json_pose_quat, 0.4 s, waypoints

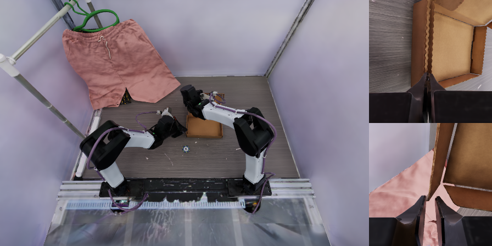R 472 -12 156, 87 -3 -49, -49 -6 -87, 11. L 307 -1 47, 65 -52 -55, 2 -71 70, 0. Camera -116 -7 855, 49 1 -87, -1 -100 -1
{"right": {"position": [0.472, -0.012, 0.156], "rotation": [0.339, -0.624, 0.595, -0.376], "gripper": 0.011}, "left": {"position": [0.307, -0.001, 0.047], "rotation": [0.352, 0.869, 0.139, 0.318], "gripper": 0.000}}

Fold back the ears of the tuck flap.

{"right": {"position": [0.468, -0.014, 0.147], "rotation": [0.329, -0.627, 0.599, -0.374], "gripper": 0.000}}
